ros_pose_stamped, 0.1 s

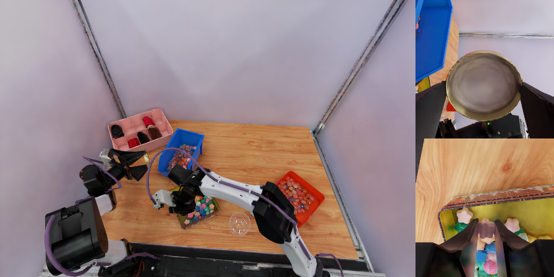R 196 141 60, -22 45 -87, 93 37 -4, 21. L 332 301 213, 85 -53 -1, 2 1 100, 85. Camera -92 31 849, 66 3 -75, 7 -100 2
right_pose: {position: {x: 0.1961, y: 0.1406, z: 0.0601}, orientation: {x: -0.546, y: -0.797, z: -0.127, w: 0.225}}
right_gripper: {position: 0.0209}
left_pose: {position: {x: 0.3318, y: 0.3005, z: 0.2131}, orientation: {x: 0.618, y: 0.350, z: 0.333, w: 0.620}}
left_gripper: {position: 0.0847}

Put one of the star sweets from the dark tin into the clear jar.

right_pose: {position: {x: 0.1950, y: 0.0810, z: 0.1126}, orientation: {x: -0.639, y: -0.723, z: -0.173, w: 0.198}}
right_gripper: {position: 0.0000}
left_gripper: {position: 0.0720}
